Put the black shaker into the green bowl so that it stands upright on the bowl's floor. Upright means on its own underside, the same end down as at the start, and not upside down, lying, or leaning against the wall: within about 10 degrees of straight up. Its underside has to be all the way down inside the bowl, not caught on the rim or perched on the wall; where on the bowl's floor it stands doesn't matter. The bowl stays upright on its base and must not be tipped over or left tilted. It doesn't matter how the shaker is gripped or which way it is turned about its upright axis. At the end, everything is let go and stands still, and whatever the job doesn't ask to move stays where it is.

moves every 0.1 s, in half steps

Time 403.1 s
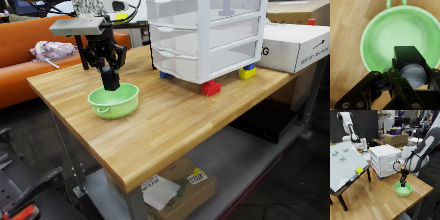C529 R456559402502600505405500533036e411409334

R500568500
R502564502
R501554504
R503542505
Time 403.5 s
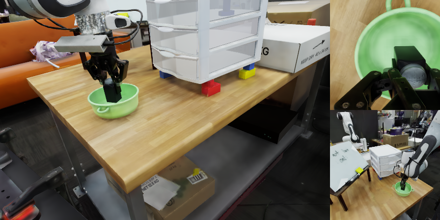C529 R455568401502600504406501533036e414414340

R503532505
R503524505
R501520504
R501516504
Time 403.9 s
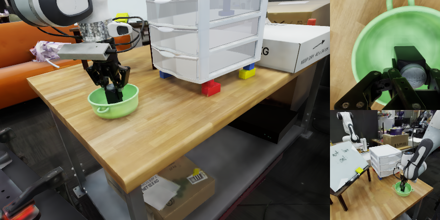C529 R456572402502600504406501533036e416416343

R500516502
R500516502
R500512502
R502506502
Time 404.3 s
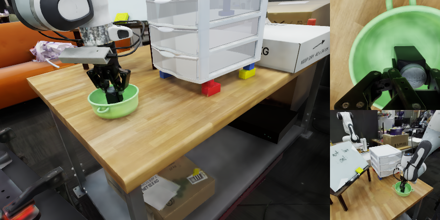C529 R456574402502600504406501533036e417418345

hold
hold
hold
R498500500500498500525
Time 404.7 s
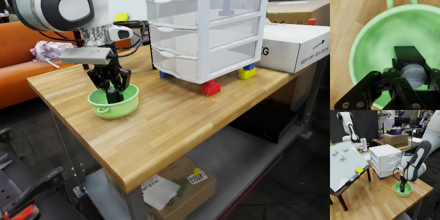C529 R456575402502600505405501533036e417418345

R498500500500498500525
R498500500500500500525
R500500500500500500518
R500500500500500500509
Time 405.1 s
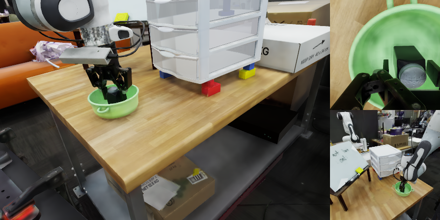C529 R456575402502600505405500532061e417418345

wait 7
R500478498
R500456498
R500414498500500500513
R497376495500500502513
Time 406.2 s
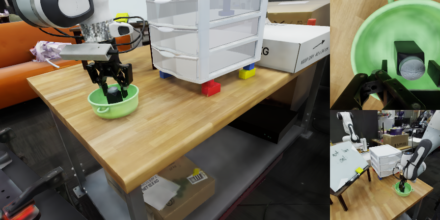C529 R457570404503600506405500532069e416416343

R494360489498500502524
R490356482496500501515
R486396474496500499513
R484438469
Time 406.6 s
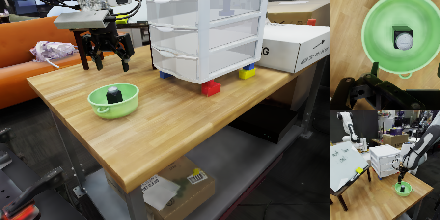C529 R458553406502600508405499532088e410408333

R485474467494500499500
R486492470492502501500
R488496472492502501500
R491494476492502499500
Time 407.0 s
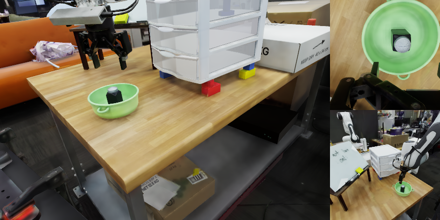C529 R457552404502600506405500532088e409407330

R493492481
R494490487
R495490493
R498492498
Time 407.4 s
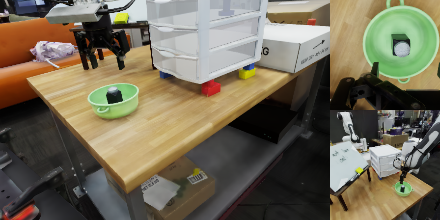C529 R456551402502600504405501532088e408406329

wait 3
R502504500
R502504502
R502504502
R502504502
R502504502
R502504502
R502504502
R502504502
R502504502
R502504502
R502502502
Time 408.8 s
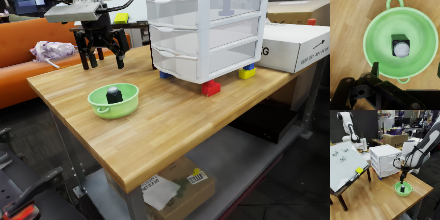C529 R456551401502600504405501532088e407406329

hold
R501500504
R501500504
R501500504
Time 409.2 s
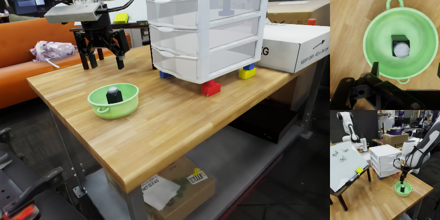C529 R455551401502600504405501532088e407406329

R501500504
R501500504
R501500504
hold
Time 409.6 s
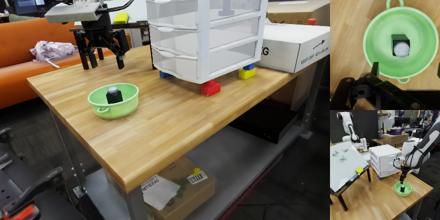C529 R456551402502600504405501532088e407406329

hold
hold
hold
hold
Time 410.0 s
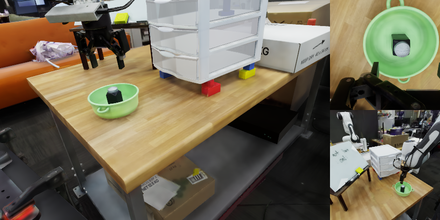C529 R456551402502600504405501532088e408406329

done
